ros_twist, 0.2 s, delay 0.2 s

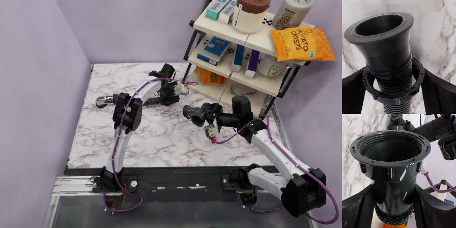R 276 -118 194, 35 82 -44, 40 29 87, 48. L 465 52 33, 17 -36 -92, -99 -7 -16, 67. Camera -156 39 940, 50 0 -87, -1 -100 0

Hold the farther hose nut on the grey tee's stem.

right_twist: {linear: {x: 0.000, y: 0.000, z: 0.000}, angular: {x: 0.00, y: 0.00, z: 0.00}}
right_gripper: {position: 0.004}
left_twist: {linear: {x: 0.011, y: -0.018, z: 0.003}, angular: {x: -0.14, y: -0.02, z: 0.16}}
left_gripper: {position: 0.025}
